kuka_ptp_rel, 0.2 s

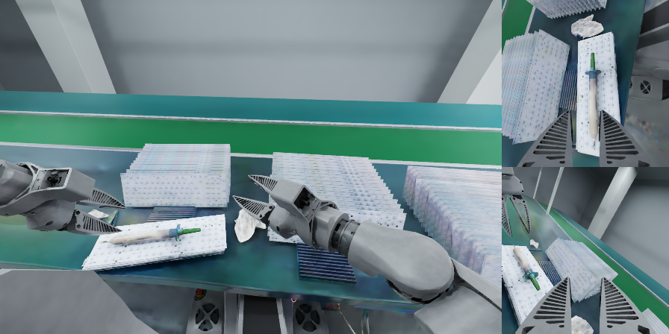R joints -120 -30 -16 -161 -20 -33 26, 138 37 229, 71 65 -25, 69 -58 44, 54. L joints 155 58 -72 -142 -7 24 -67, 93 358 173, 43 -24 -87, -90 -14 -40, 49. Base. Camera -235 26 568, 81 0 -59, 0 -100 0

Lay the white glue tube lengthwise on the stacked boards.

R: GRIP(56.1)
L: PTP_REL {A1 0.28, A2 0.11, A3 0.00, A4 0.00, A5 -0.04, A6 0.00, A7 0.03}
L: GRIP(50.1)
